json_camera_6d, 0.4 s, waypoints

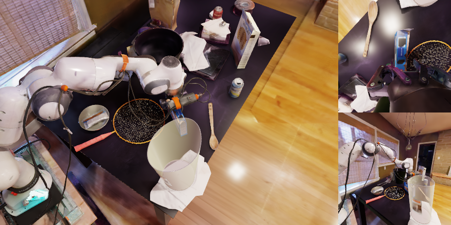R 29 -25 1220, 7 51 86, -93 35 -14, 72. Camera 1174, 0 -53 -85
{"arm": {"position": [0.029, -0.025, 1.220], "rotation": [0.370, 0.786, -0.495, -0.927, 0.351, -0.135], "gripper": 0.072}}

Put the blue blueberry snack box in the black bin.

{"arm": {"position": [0.032, -0.019, 1.238], "rotation": [0.370, 0.786, -0.495, -0.926, 0.352, -0.134], "gripper": 0.072}}
